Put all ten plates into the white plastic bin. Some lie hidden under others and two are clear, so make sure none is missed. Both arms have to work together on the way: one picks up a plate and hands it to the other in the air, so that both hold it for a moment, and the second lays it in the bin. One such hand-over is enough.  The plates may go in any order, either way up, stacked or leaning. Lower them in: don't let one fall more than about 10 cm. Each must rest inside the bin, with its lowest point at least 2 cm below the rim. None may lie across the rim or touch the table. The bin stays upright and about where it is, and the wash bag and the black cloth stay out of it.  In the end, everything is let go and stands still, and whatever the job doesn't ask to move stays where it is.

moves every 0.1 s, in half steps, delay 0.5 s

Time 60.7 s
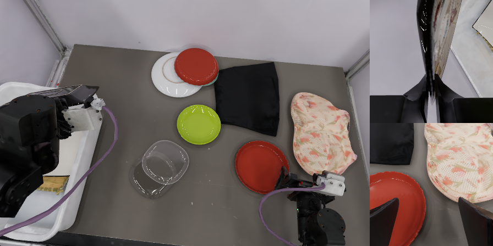C565 R583675291523519595597500477090 L411613313462546580508588453010

L487516513521540490491
L498506520521538492491
L503512532524540496491
L513520547526544497491
L509538551526548495491
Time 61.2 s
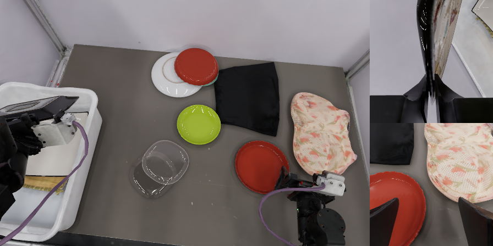C565 R583675291523519595597500477090 L398617305462547580510588454010

L514520553526544497491
L519516562528544499491
L526510576534546500491
L527520584538546500491
L528530580536544500491
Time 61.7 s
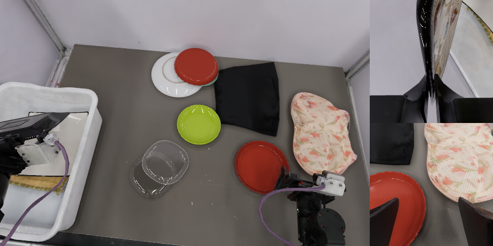C565 R583675291523519595597500477090 L387627298464550579512586451010

L530530575534540502491
L534514577519538504535
L540504576502538504535
L541516570480536500530
L546546560459534496500
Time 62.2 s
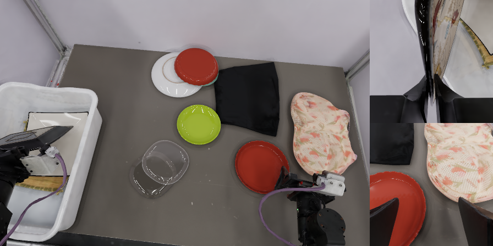C565 R583675291523519595597500477090 L382642297468553579513585448010

L547556543447530493500
L549566525439528490500
L549570509432526487500
L551570503430526485500
L548554477446526483500
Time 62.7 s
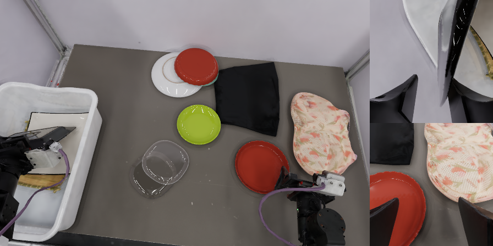C565 R583675291523519595597500477090 L380643306467552579505584447044

L545536451462526482500
L543514429474524481500
L541490427480524480500
L539466454486524479500
L544458477488524477500
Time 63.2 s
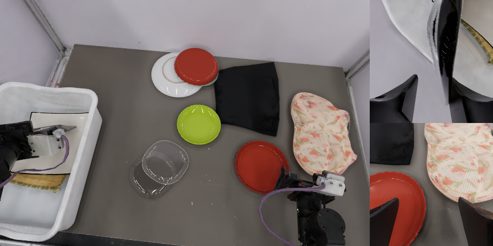C565 R583675291523519595597500477090 L380643309466572561502565424044

L550488495483526474500
L550528499475526470500
L550564501471526469500
L549580507473524469500
L549582511477524468500
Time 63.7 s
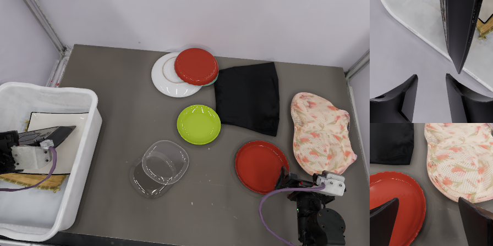C565 R583675291523519595597500477090 L379627297462570560500565424044

L548576513479524470500
L548574515481524470500
L548574517481524470500
L546566517485524471500
L544552514491520475500
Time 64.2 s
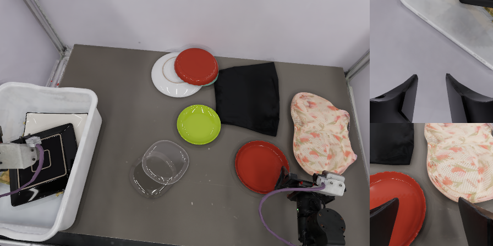C565 R583675291523519595597500477090 L379621295462572559499563422044

L539538510496518478500
L533526509500514482500
L525514509503512486500
L519508510503508490500
L513502509503506494500
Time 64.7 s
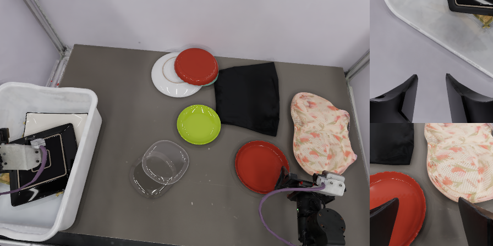C565 R583675291523519595597500477090 L381627296468578554500557418044

L507500505
L502498504
hold
L498496500
L498496500
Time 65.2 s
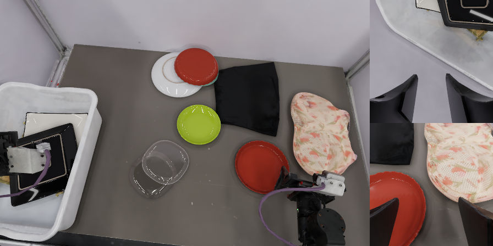C565 R583675291523519595597500477090 L385631297477581554499555417044

L496496500
L496496500
L498496500
L498496500
L498496500
L496496500
R498496500501498510500 L523506512502510502500
R496490500500494518500 L551516523502524502500
R492488501500492524500 L565520529502530502500
R490482501501492526500 L578522532502530502500
R484486504499490528500 L580518534504526502500
R484490502495490529500 L584522536504524500500
R488492501494492523500 L561514526504514500500
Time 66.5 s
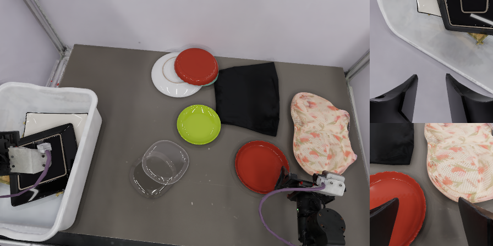C565 R583675291522520596597501477090 L387632297480581555497556417044

R486494499493492525500 L557514524504508498500
R486496497491490529500 L561518524504506498500
R486496497491490533500 L577526528504508496500
R488494499493492527500 L561526522
R484500498491492529500 L559524522504500496492
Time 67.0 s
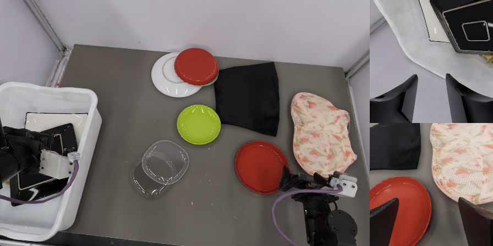C565 R582671291517519597597514480090 L403637303492581558479556420044

R481504494487492531500 L561522524504500496492
R485502493487492533500 L579526526504504496494
R487498495491494527500 L563522522
R487500493489494529460 L560524520504500496500
R485504490487494529460 L562522518505498493500
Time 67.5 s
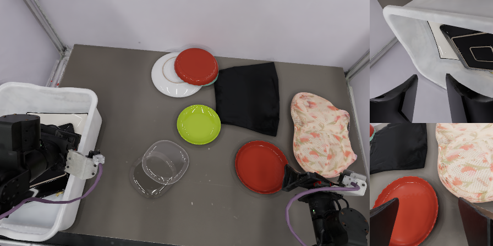C565 R581669291511524596595527483090 L416640307499580560471557423043

R487502489485494534460 L578528520505502493500
R487498491489494527484 L564524517503500494500
R487502489487494528489 L562524518503498494500
R487504487485496530500 L564524517505498493500
R488504485483496532500 L580528516505500493500
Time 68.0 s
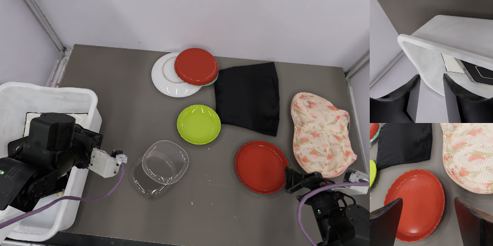C565 R580670289505531595590540482065 L430644310504579561468558426036

R489502489487496526500 L566526513505500493500
R487504487485496528500 L564526514505498493500
R484508486483496528500 L566526513507498493500
R486512483479498532500 L582530514507500493500
R488510485483498526500 L568526511505500493500
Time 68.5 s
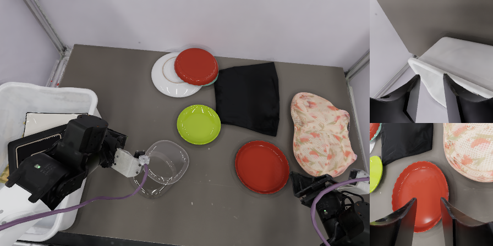C565 R579671287499539592583552479036 L444648312510579561465560428036

R484514484481498528500 L566526511505498491500
R484516484479498528500 L568522513507498491500
R484516484477500531500 L584528511507500489500
R487514487481500526500 L571522511507500491500
R484514486481500526500 L572516513509498489500
